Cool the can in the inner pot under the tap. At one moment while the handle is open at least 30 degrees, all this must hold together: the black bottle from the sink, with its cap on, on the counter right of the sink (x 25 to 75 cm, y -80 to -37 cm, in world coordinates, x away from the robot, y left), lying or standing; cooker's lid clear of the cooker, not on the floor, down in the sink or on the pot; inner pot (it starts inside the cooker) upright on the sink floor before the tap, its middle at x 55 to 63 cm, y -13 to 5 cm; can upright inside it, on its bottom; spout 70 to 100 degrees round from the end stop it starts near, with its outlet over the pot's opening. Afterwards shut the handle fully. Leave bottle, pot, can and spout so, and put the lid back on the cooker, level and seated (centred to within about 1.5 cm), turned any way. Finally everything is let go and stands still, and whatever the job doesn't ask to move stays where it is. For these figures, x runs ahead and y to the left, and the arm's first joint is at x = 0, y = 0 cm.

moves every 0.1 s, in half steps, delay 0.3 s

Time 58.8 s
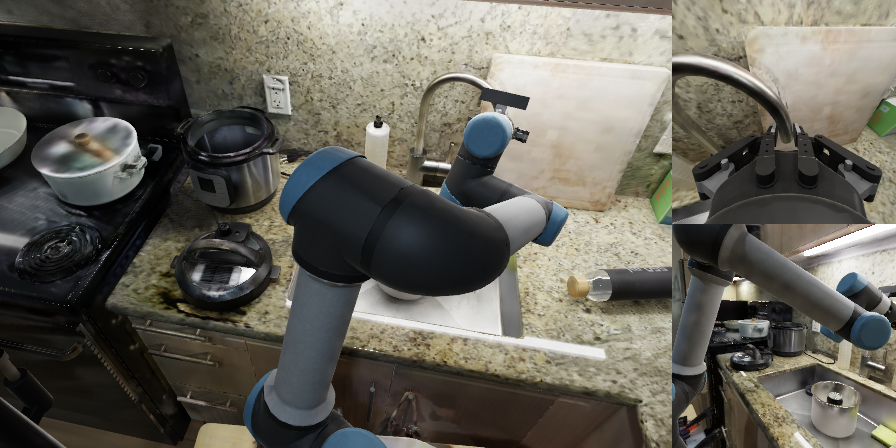C546 R594649468544548576586499450024

R334500431501592498490
R331500447501590498490
R349500466501578498490
R371500480499566497490
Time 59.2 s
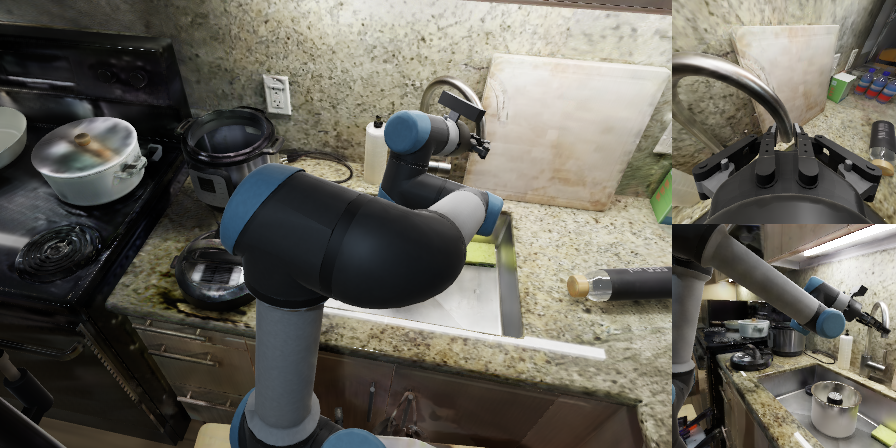C546 R578649455571548552559500419025

R409500493499544497490
R443500496499526497490
R470500500499514497490
R487500501499506497490
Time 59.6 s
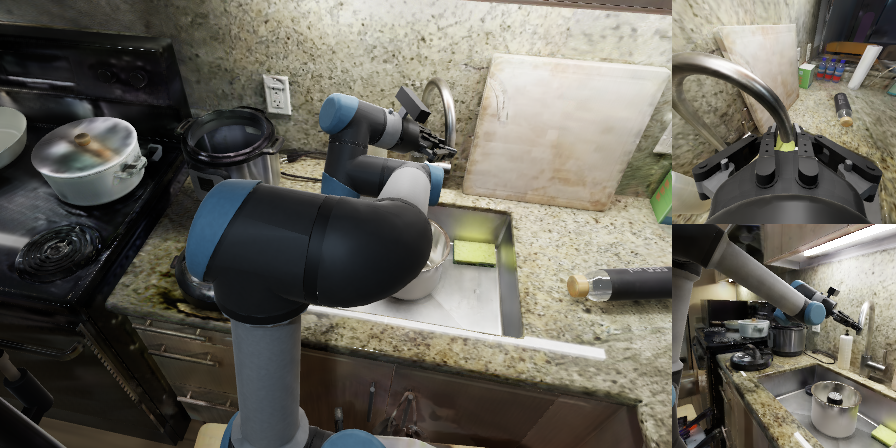C546 R560648450584548525528500404024

R496500500499504497515
R500500500501502498515
R500500500500502500515
R502500501500502500515
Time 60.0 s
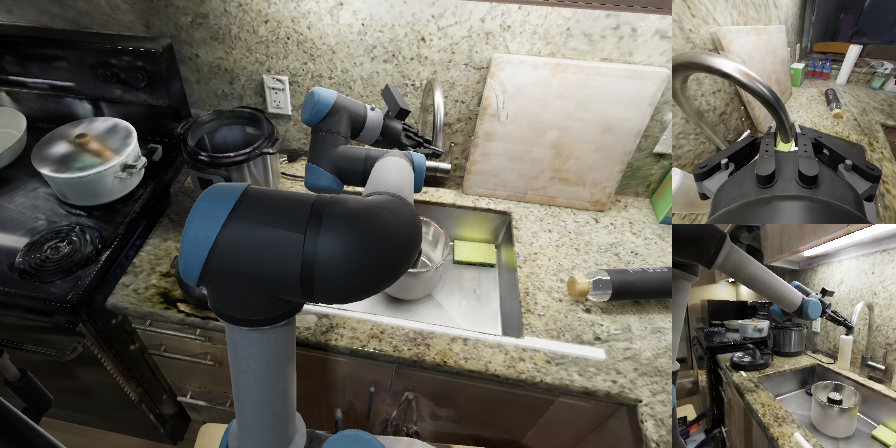C546 R555648449586548518521500402024

R502500501500500500508
hold
hold
hold
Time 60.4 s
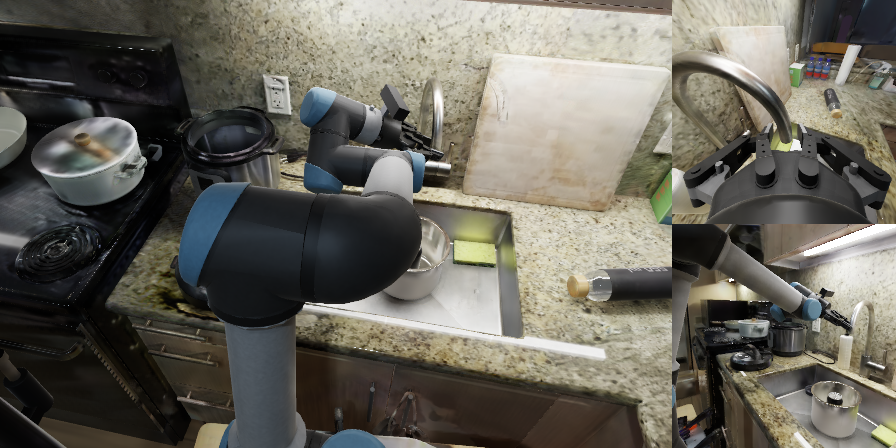C546 R554649449586547517520500402039

hold
hold
hold
hold
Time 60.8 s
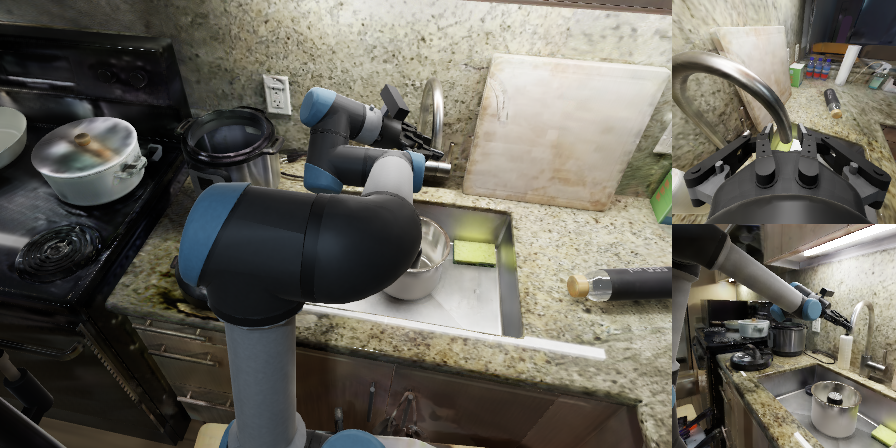C546 R555648449586547518520500402039

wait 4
R475498491
R453496483
R440500447507496514500
R435506414515490531500
R469518388526482551500
R500530371533476569500
R551538394539472581500
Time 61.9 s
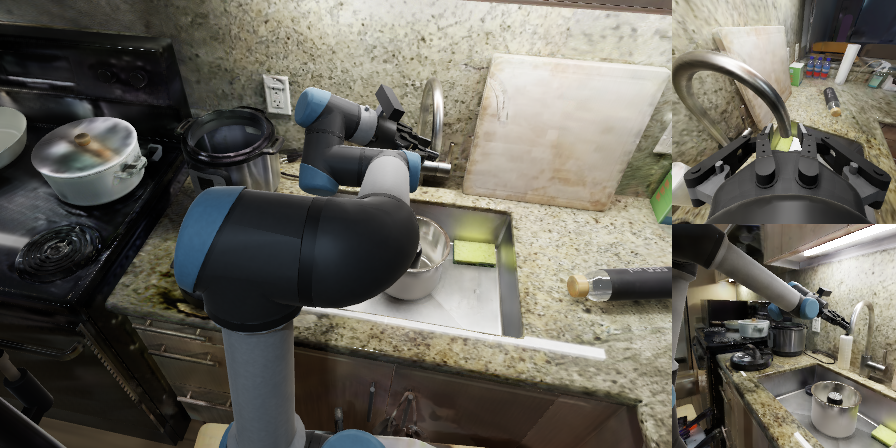C546 R551648448586548518520501402039

R589542423544470587500
R620542466546468588500
R643540498547468591500
R645540542548470589500
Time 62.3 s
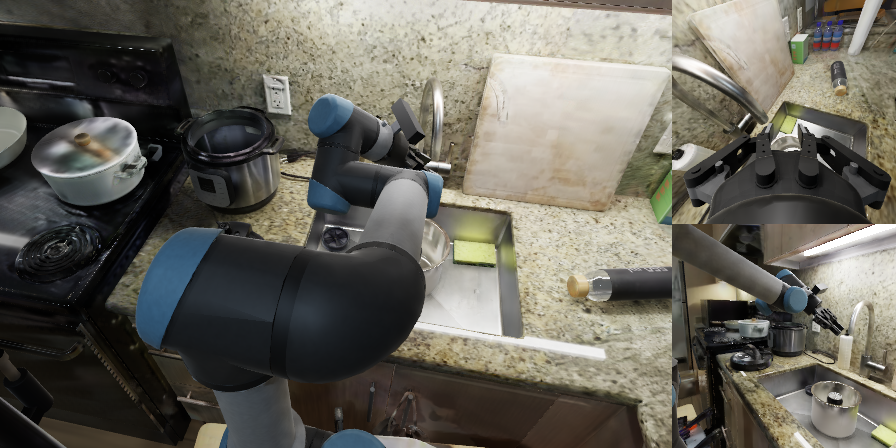C546 R550651436572563529525516405039

R643540576547470586500
R618540618544474579500
R594540649538476572500
R564540672532480560500
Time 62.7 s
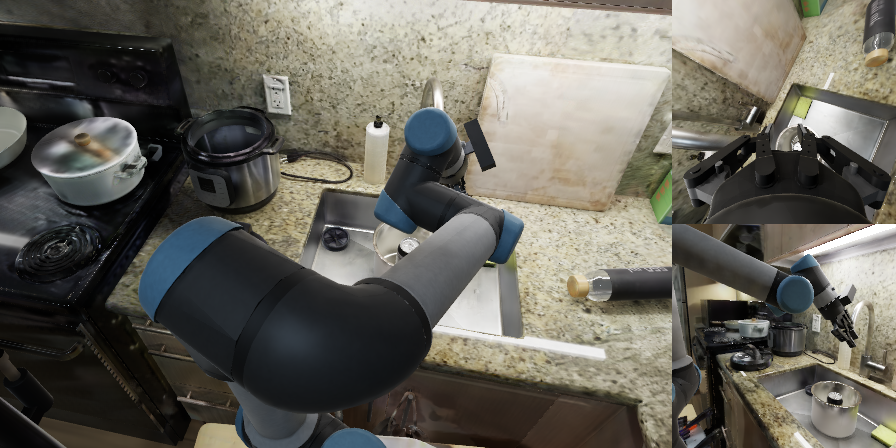C546 R567658434534578552525546415039

R542542687527484553500
R512538687520488539500
R487536682514492528500
R470528657508494517500
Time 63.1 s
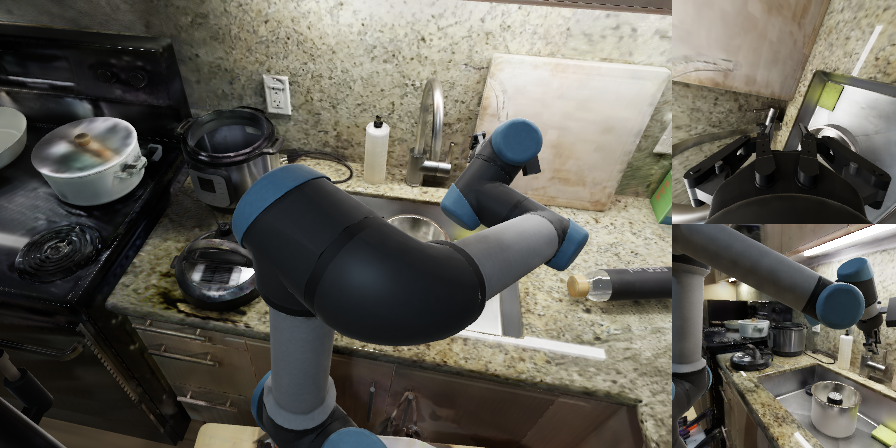C546 R579662448507575566517564425039

R461522632504496511500
R467514590502498505500
R475508557
R484504532
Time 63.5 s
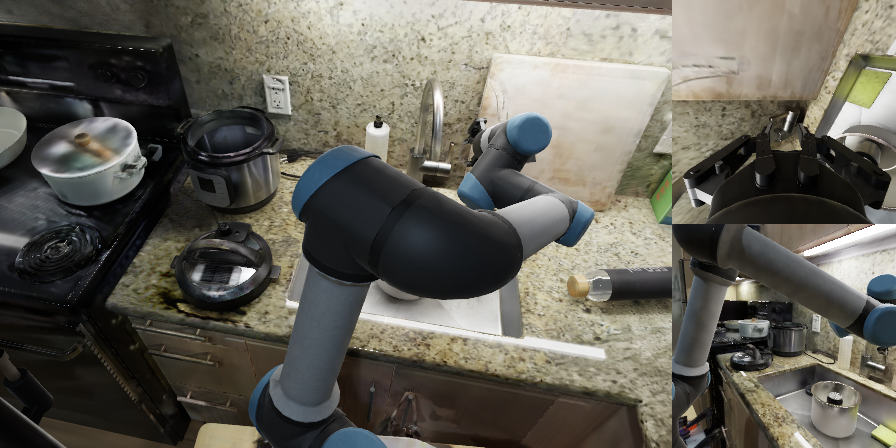C546 R580667472492569572509572432039

R489502515
R492502508
R494502504
R497502501
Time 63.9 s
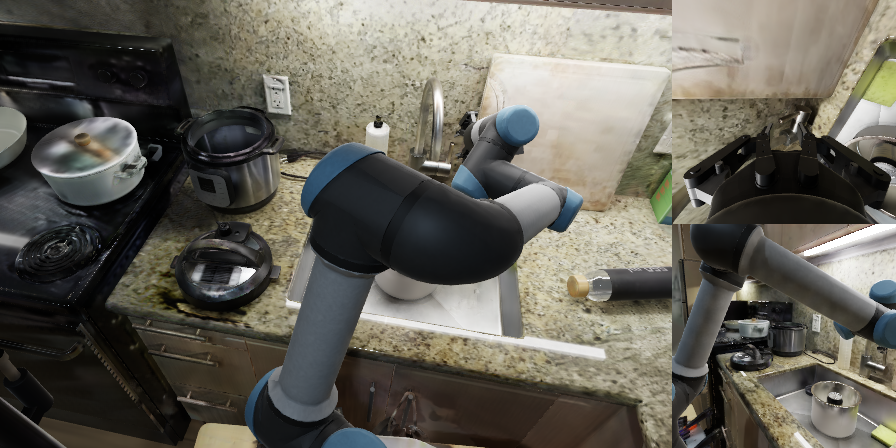C546 R577668480491568572508573432039

R498500499
hold
hold
hold
